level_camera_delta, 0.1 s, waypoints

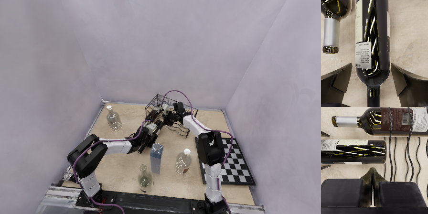R 48 762 574, -68 64 37, 49 0 87, 0. L -68 823 477, 33 63 71, 87 9 -49, 85. Camera 873, 2 72 70, 100 -3 0

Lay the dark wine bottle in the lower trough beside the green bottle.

R499496501501500500500 L484509466492500504473
